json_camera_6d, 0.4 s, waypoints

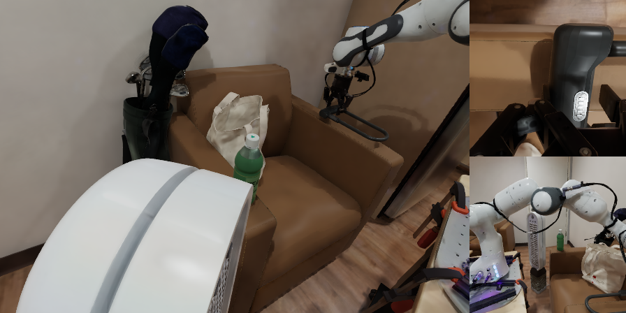R 454 -211 1098, -7 83 56, 53 50 -68, 55. Camera 483, 9 -80 -59
{"arm": {"position": [0.454, -0.211, 1.098], "rotation": [0.847, -0.249, 0.470, 0.528, 0.502, -0.685], "gripper": 0.055}}

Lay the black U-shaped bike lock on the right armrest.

{"arm": {"position": [0.452, -0.189, 1.118], "rotation": [0.846, -0.248, 0.471, 0.528, 0.509, -0.680], "gripper": 0.015}}
